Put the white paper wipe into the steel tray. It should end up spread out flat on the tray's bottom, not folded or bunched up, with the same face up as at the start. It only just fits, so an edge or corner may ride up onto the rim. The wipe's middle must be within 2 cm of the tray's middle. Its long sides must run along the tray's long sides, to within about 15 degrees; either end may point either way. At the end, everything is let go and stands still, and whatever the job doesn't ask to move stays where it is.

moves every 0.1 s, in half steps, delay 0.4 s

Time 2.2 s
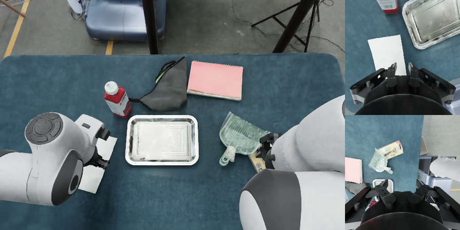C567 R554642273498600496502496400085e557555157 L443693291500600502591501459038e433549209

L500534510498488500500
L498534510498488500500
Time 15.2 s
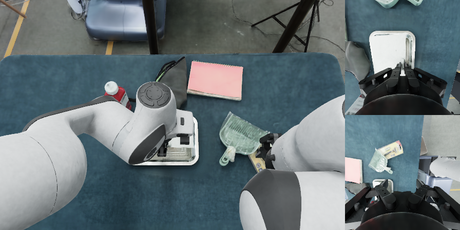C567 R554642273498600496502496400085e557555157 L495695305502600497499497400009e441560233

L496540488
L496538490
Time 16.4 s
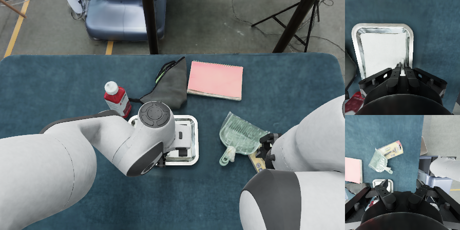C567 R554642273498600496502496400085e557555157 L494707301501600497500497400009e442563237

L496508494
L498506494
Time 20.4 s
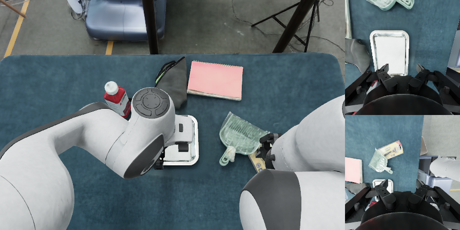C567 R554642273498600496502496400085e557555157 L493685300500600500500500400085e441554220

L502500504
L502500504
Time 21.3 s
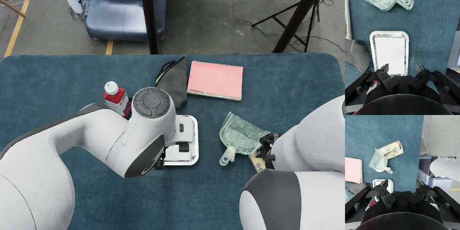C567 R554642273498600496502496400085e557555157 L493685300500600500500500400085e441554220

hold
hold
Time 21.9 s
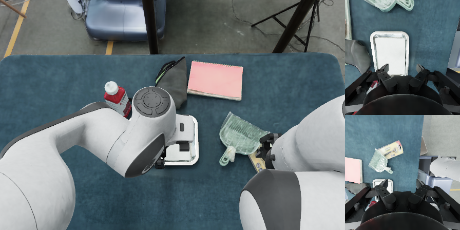C567 R554642273498600496502496400085e557555157 L494685300500600500500500400085e441554221

hold
hold
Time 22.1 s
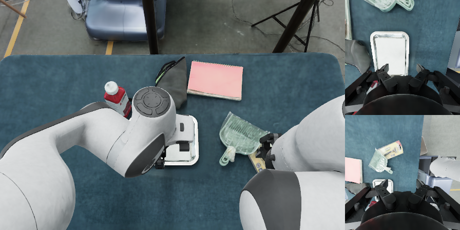C567 R554642273498600496502496400085e557555157 L494685300500600500500500400085e441554221

hold
hold
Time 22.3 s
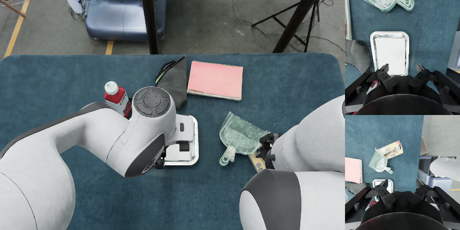C567 R554642273498600496502496400085e557555157 L494685300500600500500500400085e441554221

hold
hold
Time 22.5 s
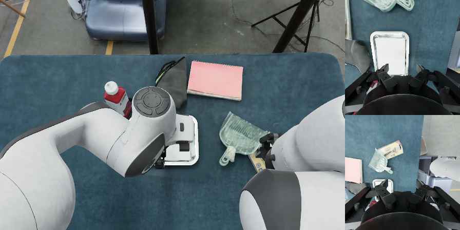C567 R554642273498600496502496400085e557555157 L494685300500600500500500400085e441554221

done
